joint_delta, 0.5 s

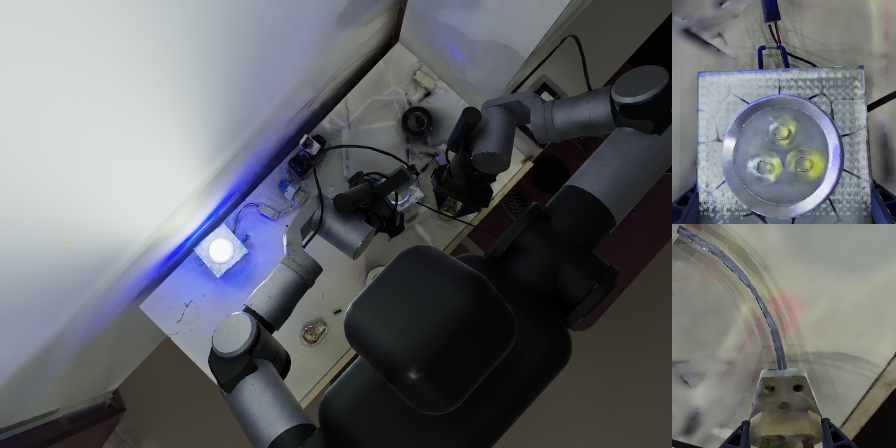R joints -4 -86 44 -121 -80 44 11, 127 -281 37, -9 28 -96, -95 -30 1, 35. L joints -63 7 -76 -76 61 50 109, 235 -215 38, -9 -54 -84, -98 17 0, 82. Camera 156 30 1469, 9 -9 -99, -73 -68 0

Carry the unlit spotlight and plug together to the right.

R493534513528520505497465 L498496468529519462511459
